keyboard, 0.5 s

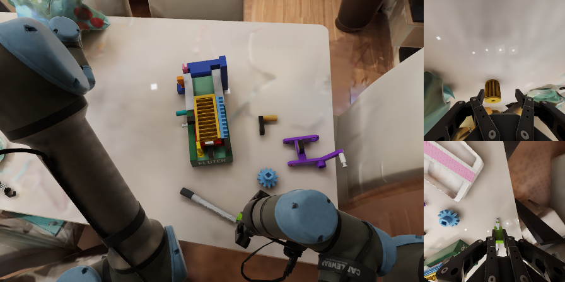R 21 682 131, -27 95 15, -47 0 -88, 20. L -624 687 592, -61 79 0, -7 -5 -100, 76. Camera 758, -7 88 46, 100 8 0

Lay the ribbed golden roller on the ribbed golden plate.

R> x20 L> a20 f1 w12 i2 q2 j4
